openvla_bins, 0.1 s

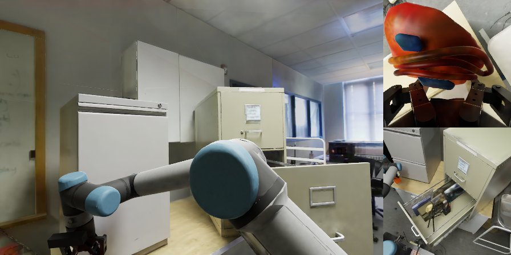R -337 441 602, 6 99 16, -100 7 -6, 56. Camera 539, -2 -100 3

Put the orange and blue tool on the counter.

128 128 128 128 128 128 49
